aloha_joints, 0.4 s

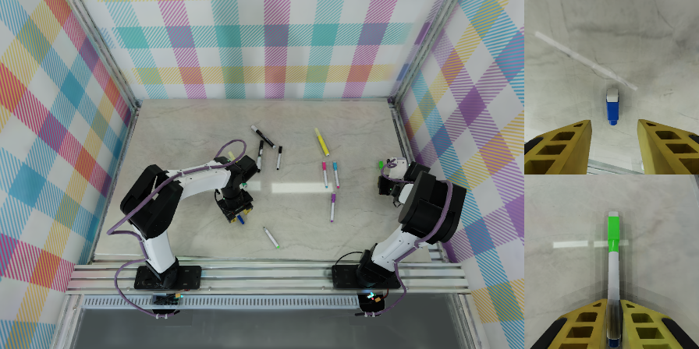R joints -30 97 33 13 -19 -20, 338 -439 19, 68 -3 -74, -5 -100 -1, 8. L joints -41 103 63 -53 10 -74, 200 90 35, -17 -10 -98, 55 -83 -1, 36. Camera -169 1 952, 50 1 -87, 0 -100 -1
[-0.712, 1.795, 1.094, -0.920, 0.181, -1.296, 0.39, -0.517, 1.686, 0.574, 0.229, -0.335, -0.341, 0.09]

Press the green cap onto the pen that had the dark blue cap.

[-0.712, 1.795, 1.094, -0.920, 0.181, -1.296, 0.40, -0.521, 1.704, 0.550, 0.283, -0.373, -0.372, 0.00]
